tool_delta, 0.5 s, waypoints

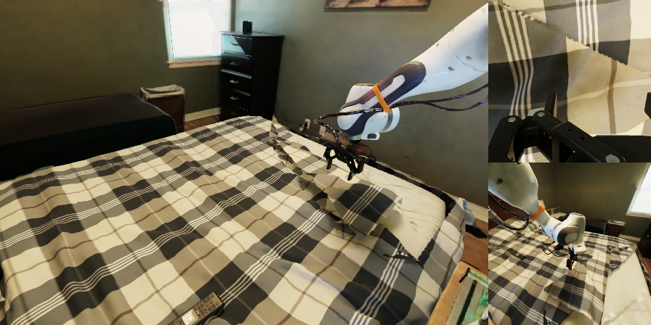R 394 502 772, -1 100 0, -63 0 78, 85. Camera 713, 2 52 86, 100 -5 0

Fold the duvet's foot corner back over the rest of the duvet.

R500500497500500500499
